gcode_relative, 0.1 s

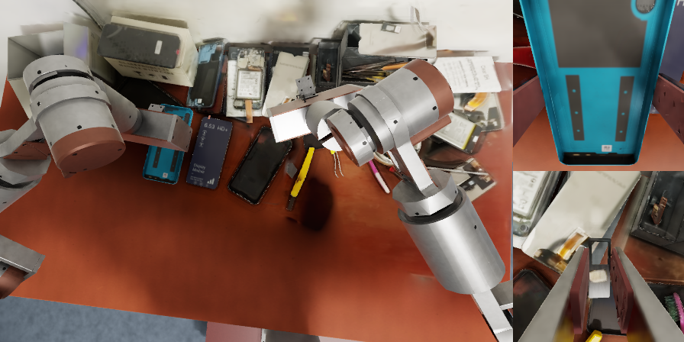R 610 33 86, 45 13 -88, 35 -94 3, 14. L 509 310 84, 0 1 -100, -11 -99 -1, 76. Camera 399 61 661, 11 9 -99, 9 -99 -8

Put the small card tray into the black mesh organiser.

T1 G91 G1 X4.5 Y-2.4 Z0.5 A0.4 B-0.6 C-1.2 S9.4
T2 G91 G1 X0.0 Y0.0 Z0.0 A0.0 B0.0 C0.0 S70.7
